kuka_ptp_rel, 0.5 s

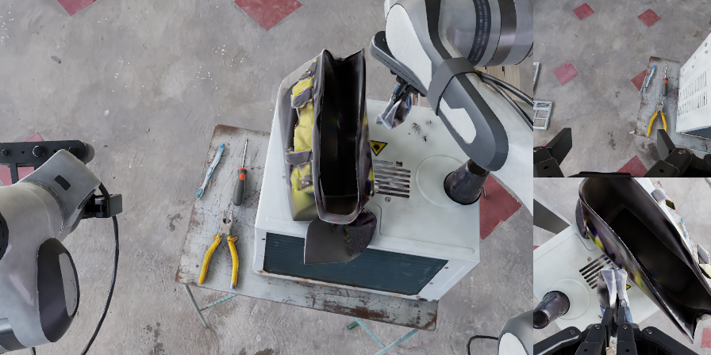R joints 30 -1 -22 -105 6 103 -132, 545 -180 581, -2 12 -99, 68 73 8, 9. L joints 7 -63 6 -161 1 125 8, 345 345 585, 47 0 -88, 2 -100 1, 88. Camera 4 59 1438, 41 0 -91, -1 -100 0

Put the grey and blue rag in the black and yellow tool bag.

R: PTP_REL {A1 -1.80, A2 14.48, A3 1.64, A4 21.43, A5 8.99, A6 -8.53, A7 -15.54}
R: GRIP(0.2)
